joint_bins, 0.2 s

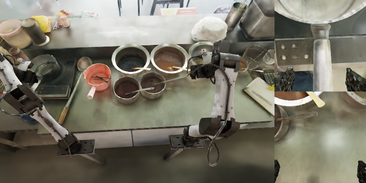R joints -14 78 98 -84 -6 -13, 275 -377 298, 44 0 -90, 0 -100 0, 94. L joints 39 125 129 -83 11 44, 373 594 174, 26 -4 -97, -10 -99 1, 63. Camera -193 -22 959, 50 -3 -87, -6 -100 0

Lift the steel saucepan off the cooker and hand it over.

128 128 128 128 128 128 255 126 130 112 145 127 124 171
